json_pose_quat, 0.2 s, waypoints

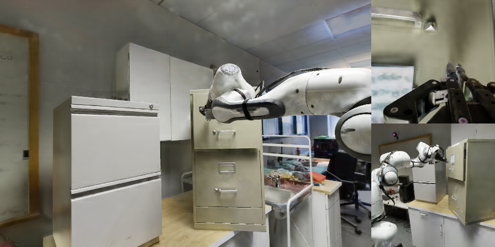R 736 -152 606, 79 -44 -43, 50 86 3, 8. Camera 46 515 552, 80 -60 3, -60 -80 -3
{"arm": {"position": [0.736, -0.152, 0.606], "rotation": [0.518, 0.228, 0.815, -0.127], "gripper": 0.008}}

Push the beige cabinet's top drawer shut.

{"arm": {"position": [0.762, -0.177, 0.607], "rotation": [0.516, 0.229, 0.813, -0.144], "gripper": 0.009}}
